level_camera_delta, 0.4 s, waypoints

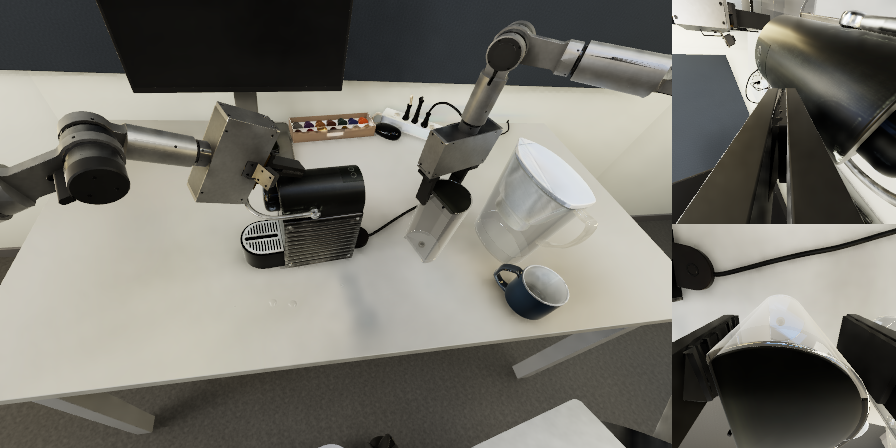R 276 478 501, 0 100 0, 89 0 45, 72. L -34 385 436, 73 49 47, -42 87 -27, 0. Base. Head -20 52. Camera 639, 8 77 63, 99 -11 0

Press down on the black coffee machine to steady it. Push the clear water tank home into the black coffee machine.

R500500500 L503513501501500499500 E500500
